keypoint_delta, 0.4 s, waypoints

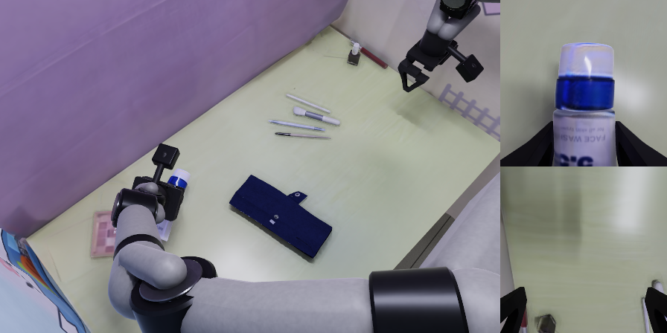R 392 737 678, 0 100 0, -69 1 -73, 88. L -173 830 414, 19 86 48, 94 -1 -34, 44. Camera 889, 0 86 51, 100 0 0

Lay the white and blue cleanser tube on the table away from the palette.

R500500500503500503497500497 L551505577497489518510488513
